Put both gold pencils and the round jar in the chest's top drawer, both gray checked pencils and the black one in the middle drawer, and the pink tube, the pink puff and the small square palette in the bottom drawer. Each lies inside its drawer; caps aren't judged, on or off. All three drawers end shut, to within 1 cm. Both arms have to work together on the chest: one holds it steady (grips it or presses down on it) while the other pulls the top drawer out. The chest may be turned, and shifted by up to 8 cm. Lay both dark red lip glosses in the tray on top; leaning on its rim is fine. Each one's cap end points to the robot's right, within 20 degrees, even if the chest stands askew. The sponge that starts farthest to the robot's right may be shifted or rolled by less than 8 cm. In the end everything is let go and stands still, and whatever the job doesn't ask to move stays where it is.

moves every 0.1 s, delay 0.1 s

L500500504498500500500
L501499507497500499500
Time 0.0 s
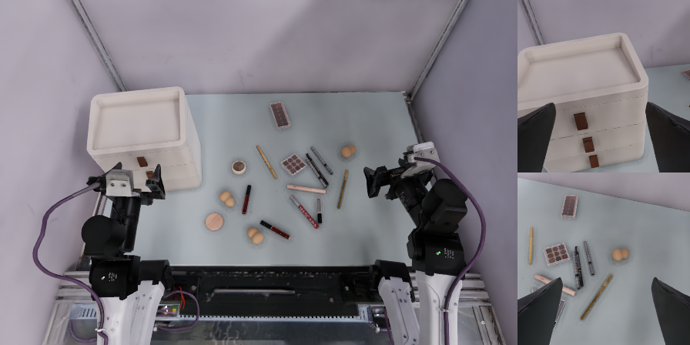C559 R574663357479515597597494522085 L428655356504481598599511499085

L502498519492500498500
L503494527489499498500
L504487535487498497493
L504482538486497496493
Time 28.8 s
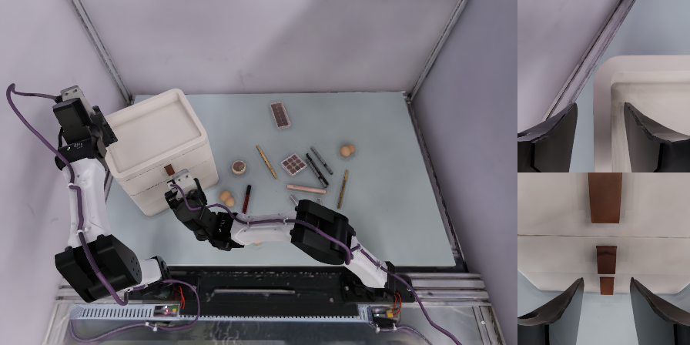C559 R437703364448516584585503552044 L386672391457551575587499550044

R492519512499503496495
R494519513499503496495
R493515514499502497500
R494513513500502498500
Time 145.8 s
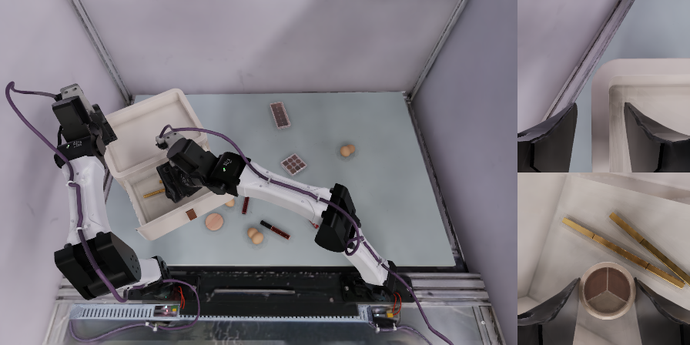C559 R440687355430563534561528574049 L386671392458551575587499549044

R501502503
R500500502
hold
hold
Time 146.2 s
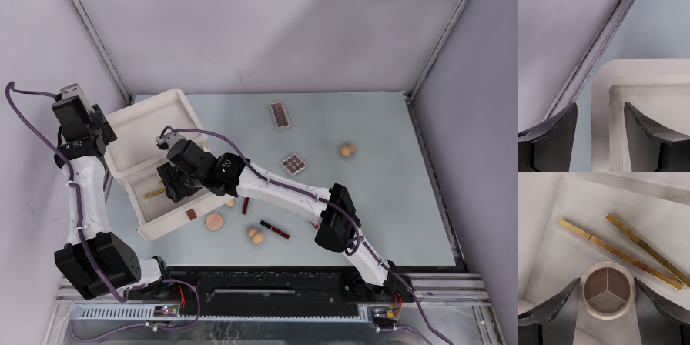C559 R440688355430563535562528573049 L386671392458551575587499549044

hold
R501500501500500500514
R501500501500500500513
R501496500500500500511
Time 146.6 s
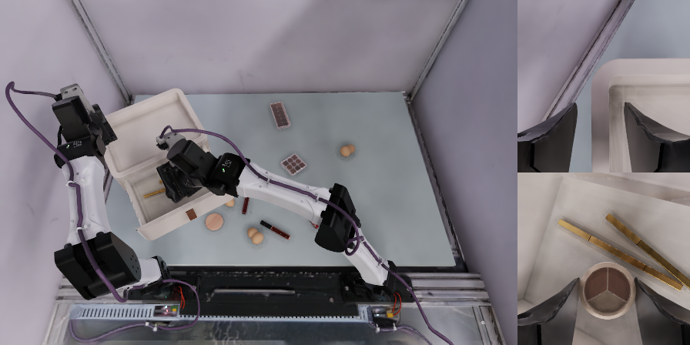C559 R440688356430562535562528573061 L386671392458551575587499549044

R502492500
R508482496
R513472494
R522460489
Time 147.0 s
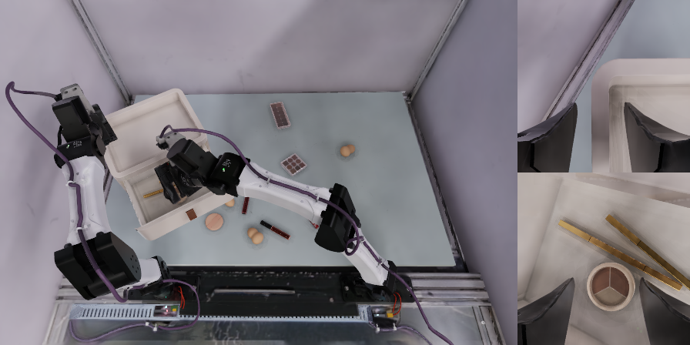C559 R440687355431563535562528573062 L386671392458551575587499549044

R530449485
R532445483503502501500
R531438482507503504500
R529442474513507507500
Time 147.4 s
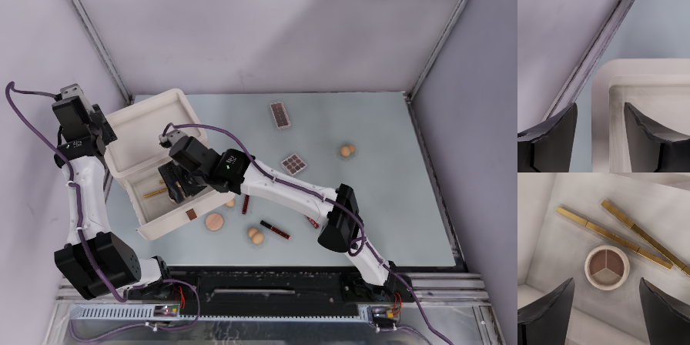C559 R446681354433565537564526572062 L386671392458551575587499549044

R528454465517509507500
R525471454519511506495
R519474454521512509495
R513475471518511510500
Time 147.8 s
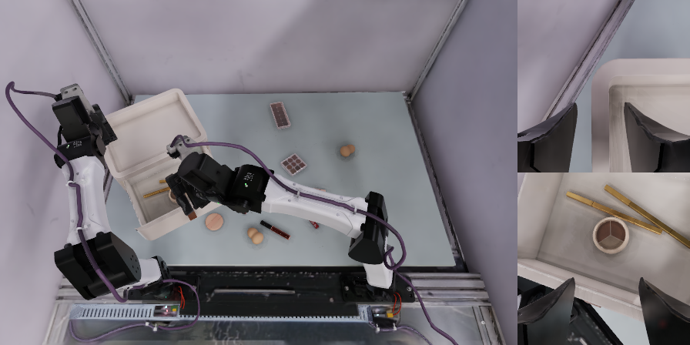C559 R453676340435557550568515572057 L386671392458551575587499549044

R515479479519514511500
R515483482520516513500
R517499483522518513494
R514506480523517514494
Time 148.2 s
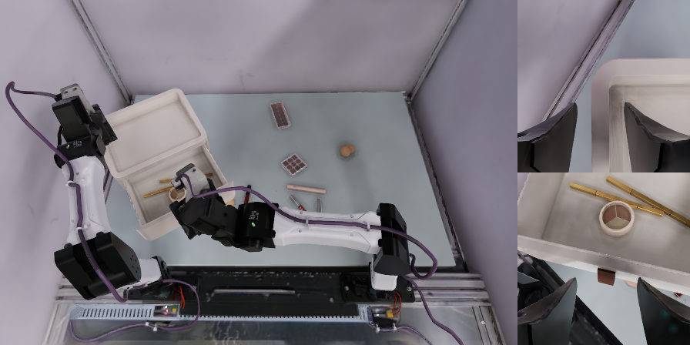C559 R457679332439544565574504567056 L386671392458551575587499549044

R508497490518513514495
R505498500517514514500
R501500505517514515500
R502503504514512512500
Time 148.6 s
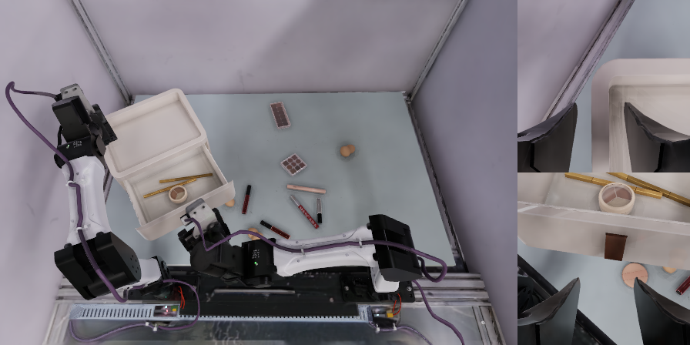C559 R458685329443526578581502559051 L386671392458551575587499549044

R499512503513511508500
R496511502513510507500
R493504511511508506500
R491501517508506504500
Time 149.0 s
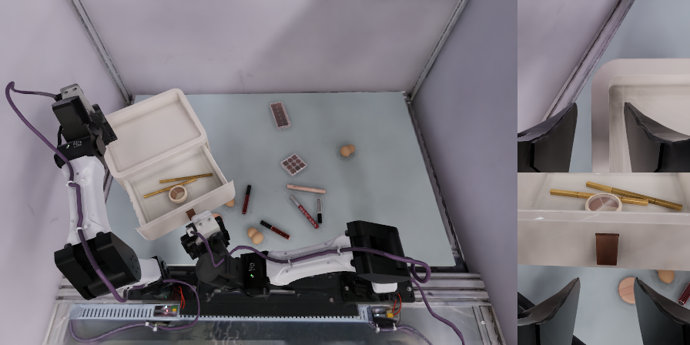C559 R457691331449513585586501551051 L386671392458551575587499549044

R489495520505503502500
R489492522503502502500
R483490529
R476488532
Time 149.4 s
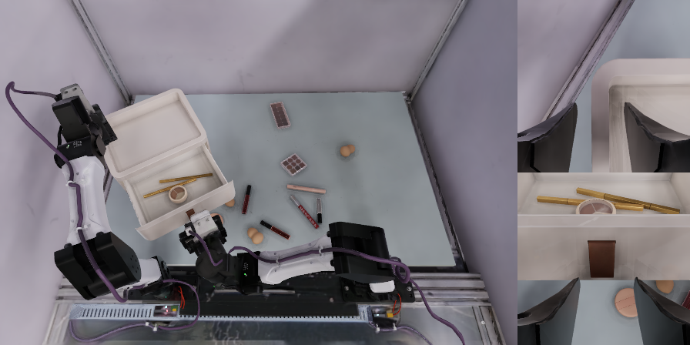C559 R455693337453509588588500547051 L386671392458551575587499549044

R470488535501497501500
R468488537501496501500
R473489529501496500500
R473490528501495499500
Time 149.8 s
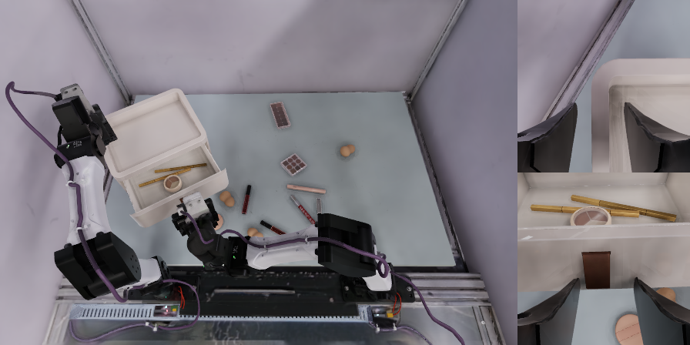C559 R448693349454508589589501546051 L386671392458551575587499549044

R473491529500495499500
R475492524500495498500
R475494529500496498500
R474495531500496497500
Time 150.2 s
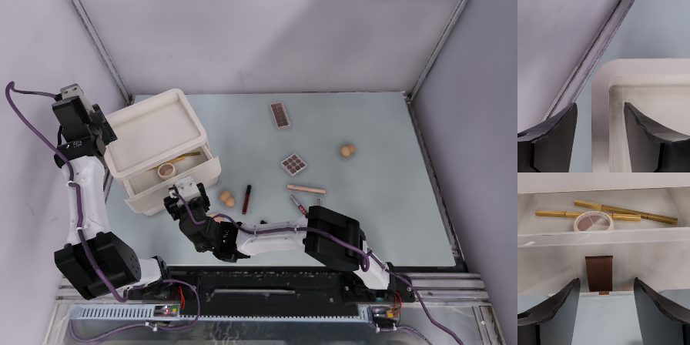C559 R442691359454507588589503546051 L386671392458551575587499549044

R478495523500496497500
R480496520500496497500
R483497517500496496500
R482495514500496497500
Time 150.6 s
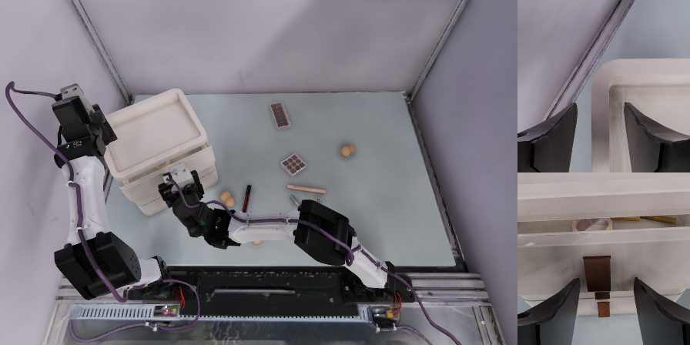C559 R438691367454507588589503546051 L386671392458551575587499549044

R483496515500496497500
R487497512500496497500
R488497510500496497500
R491497506500497497500
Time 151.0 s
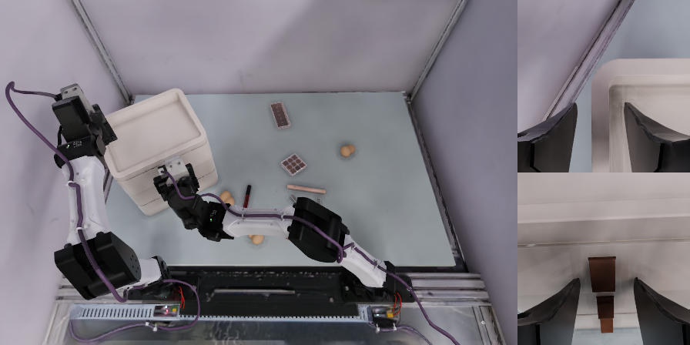C559 R434691371453507588588503547051 L386671392458551575587499549044

R492496504500497497500
R494497504500497497500
R494497504500497497500
R495497504501498498500
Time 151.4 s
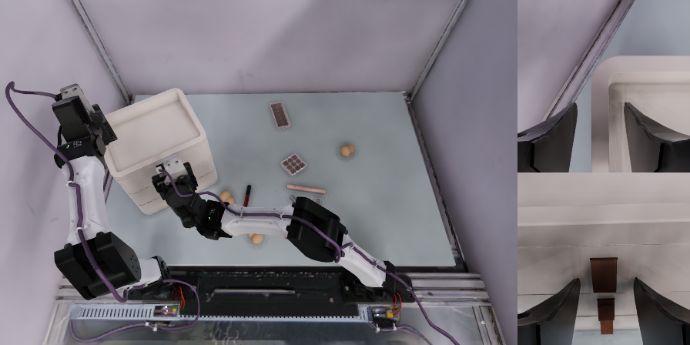C559 R434691371453508588588502547051 L386671392458551575587499549044

R495497505501498498500
R498496500
R500496495
R504495491
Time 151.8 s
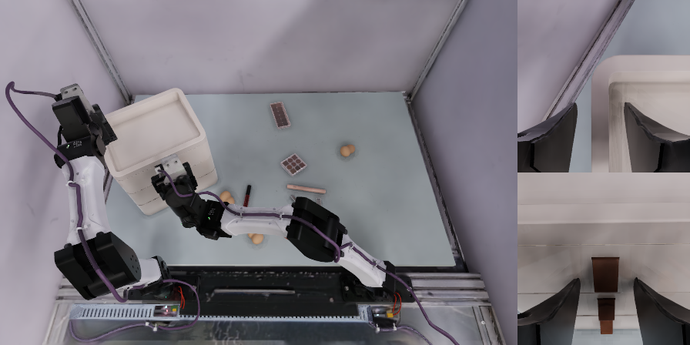C559 R433691371452508587588501548051 L386671392458551575587499549044

R506496488
R507496485
R508489484
R508480485
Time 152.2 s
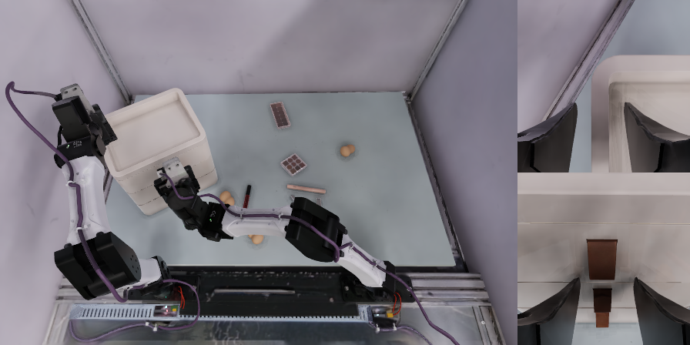C559 R435697371452511587588498548051 L386671392458551575587499549044

R507473483501499504500
R507469481501499504500
R506468482501499505500
R506470485501499505500
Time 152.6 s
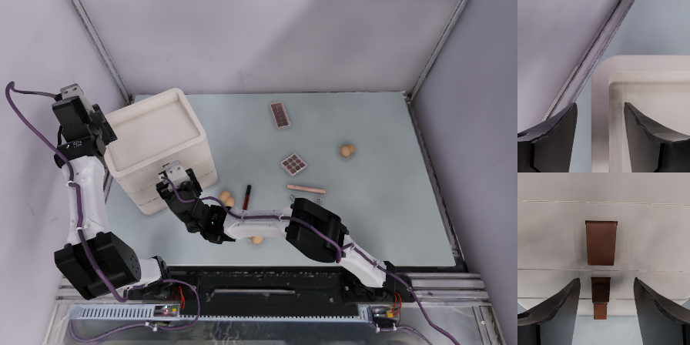C559 R436697369452511587587498549051 L386671392458551575587499549044

R505474488501500504500
R505477490501500504500
R505477491501500504500
R504477490501500504500
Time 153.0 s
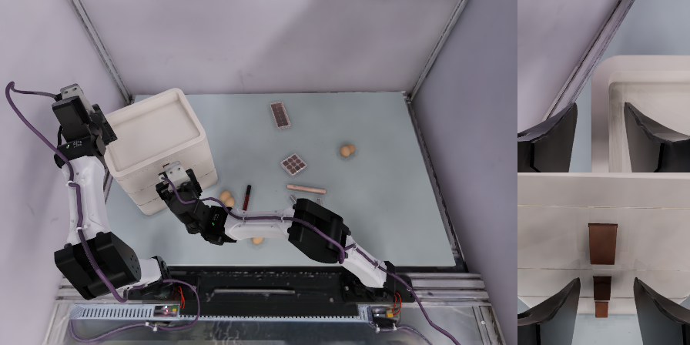C559 R436696368452511587587498549051 L386671392458551575587499549044

R503477491501500504500
R502481494501500503500
R501490497
R501501501
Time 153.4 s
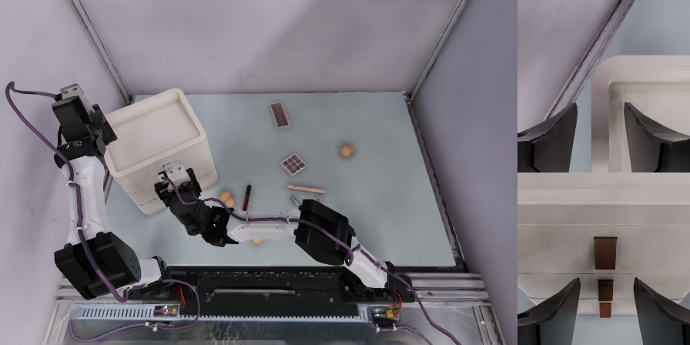C559 R437688365451507587587501549051 L386671392458551575587499549044

R500508502
R500509502
R500509502
R500509502
R500509502
R500509501
R499509501
R499508500
R499507500
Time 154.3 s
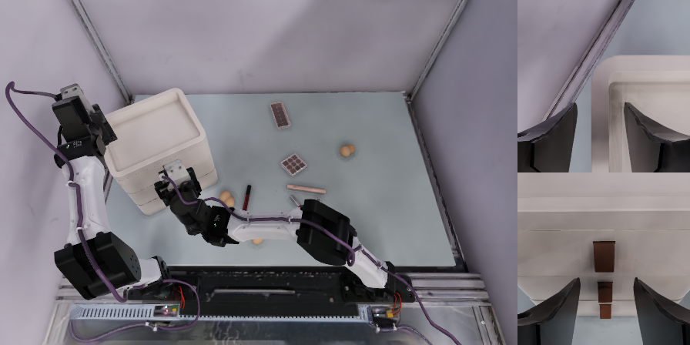C559 R437688365451507587587501549051 L386671392458551575587499549044

R499507500
R501508498499499498500 L500499501
R503510495498498498500 L499498502
R507519494497496497500 L499499502
R511524494496495497500 L499499502
R513526498494493498494 L499499502500501500489
R512520501494493501494 L499500502500501500489
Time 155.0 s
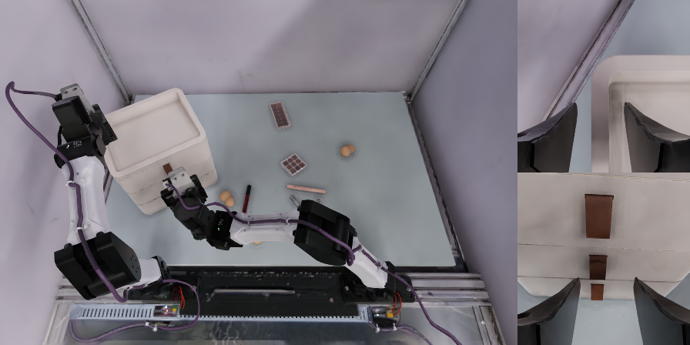C559 R441704363450518585585493551049 L386671392458551575587499549042

R509507505495494505495 L499500502500501500491
R509502510495494507500 L499499502500501500466
R508500510495494508500 L499499502500501500467
R505494508496494509500 L500498501500501500479
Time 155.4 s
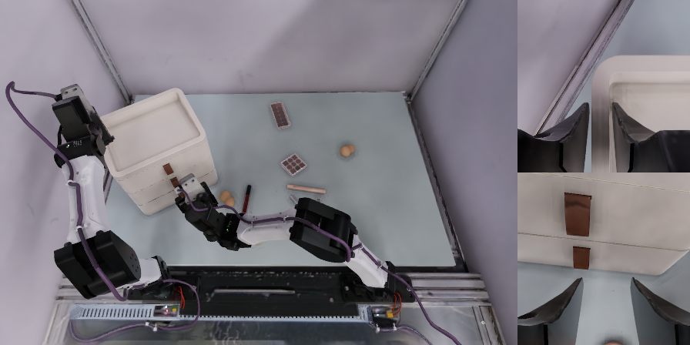C559 R447717365449527581583491555045 L386672393459552575587499549015

R499491510496493509500 L498497503501500500486
R493487513497493509500 L498497505501499500486
R490481510498494510500 L496497508501498500486
R490481507499495509500 L494497510501497500490
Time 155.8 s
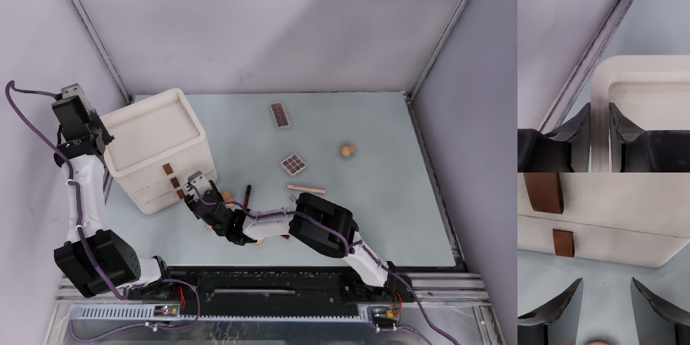C559 R449722369446532578581494559045 L385672393459552575588499548015

R490480502500496508500 L493497512501496500490
R490480499501497508500 L493497513502495500490
R491479500501498508500 L492497513502494500490
R492479501501499508500 L490497513503493500490
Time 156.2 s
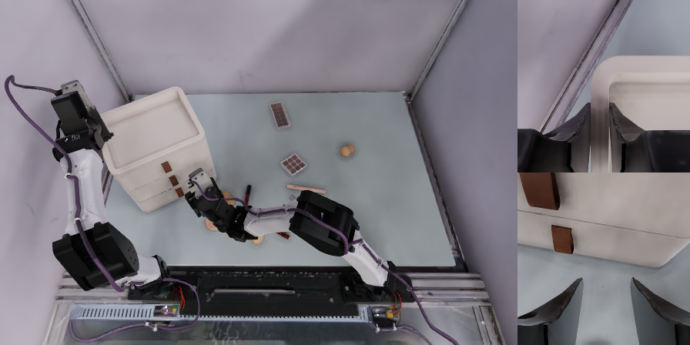C559 R449722369443532576579496561045 L385672396460553575588500548015

R493481501501499507500 L489497513503491501490
R494483501501499505500 L488497513503491501490
R496484501501500504500 L488497514503490501490
R497486501501500503500 L487497514503489500490
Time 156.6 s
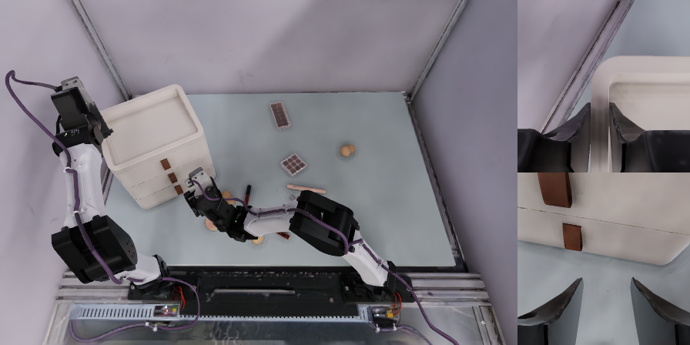C559 R447721369441530575579498562045 L383672399459554574588500548015

R498487502501500503500 L486496514504488500490
R498487502 L486497513504488500490
R498490502 L486497512504487501490
R499494502 L485496512504487501490
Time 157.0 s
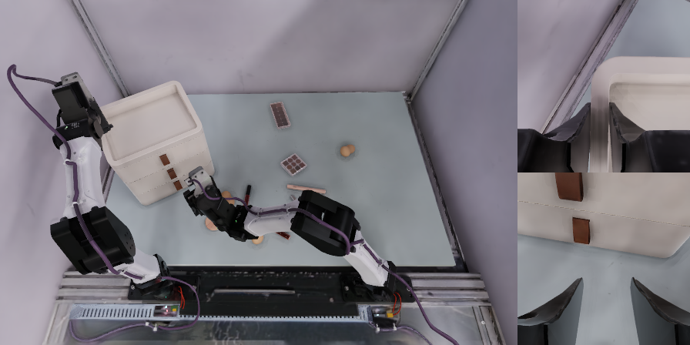C559 R447718369441528575579500562045 L382672402458554573587500550016

R499498501 L484497513504487501490
L484496513504487500490
L484496512504486501490
L484496512504486501490
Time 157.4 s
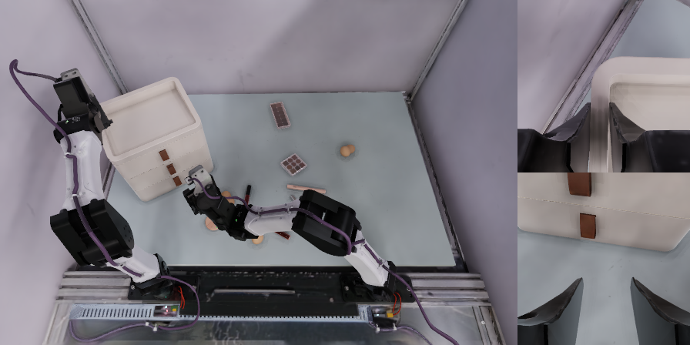C559 R447717369441527576579500562045 L381672406456554572586500552016

L486496508504487501490
L486496508504487501490
R500502500 L486496507504487501490
R500502500 L486496508504487501490
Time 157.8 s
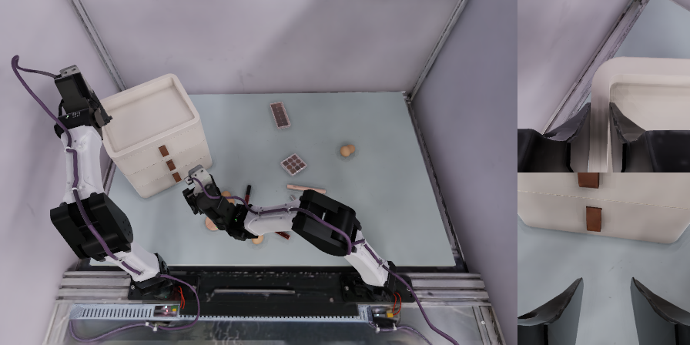C559 R447717370441527576579500562045 L379672409455554571584500554016

L485496507504487501490
R501502500 L485496507504487501490
R501503500 L487496504504488501490
R501503500 L488496503504489501490
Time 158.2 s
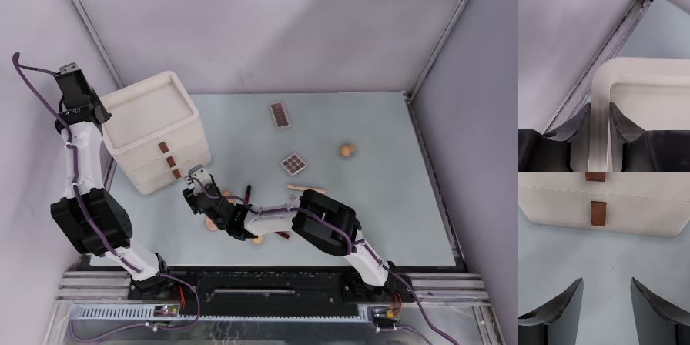C559 R446717370441527576579500562045 L378672411453554570583500556016

R501503500 L489496501504489501490
R501503500 L489496501504489501490
R501502500 L490496501504490501490
R501502500 L490496501504490501490
R501502500 L490496501504490501490
R501503500 L490496501504491501490
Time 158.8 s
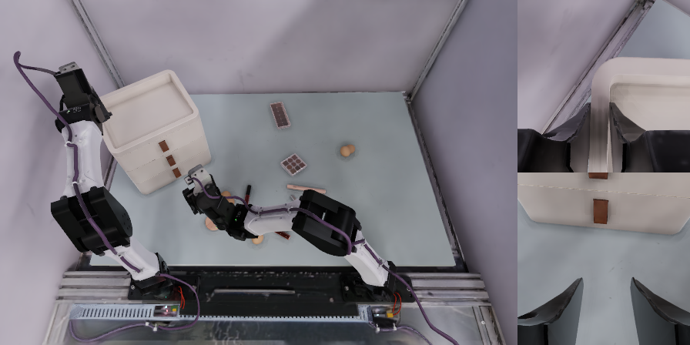C559 R446717370441527576579500562045 L378672411452554569582500557016

R501502500 L491497501504492501490
R501503500 L492497500503494501490
R501502500 L493497500502496501490
R501502500 L495497499
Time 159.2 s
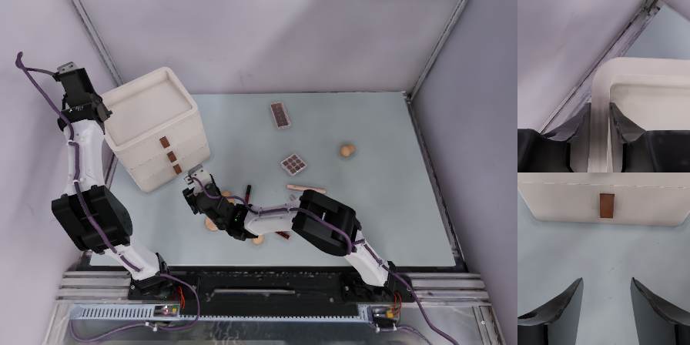C559 R446717370441527576579500562045 L377672411447553567578499563016

R501502500 L497497499
R500502499 L498497499
R500502499 L499497499
R500502499 L499497499
R500502499 L499497499
R500502499 L499497499
R500502499 L499498499
R500502499 L499498499
R500502499 L499498500
R500502500 L500498500
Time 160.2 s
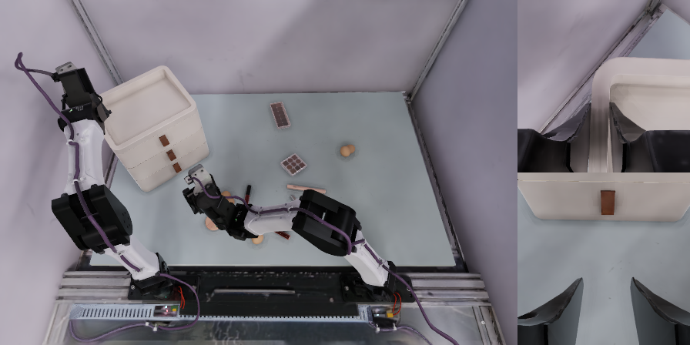C559 R447717370441527576579500562045 L376672411446552566577499564016

R500502500 L501498500
R500502500 L502498500
R500502500 L502498500
R498503503 L502498500500503501530
R495504506 L501498500500504501530
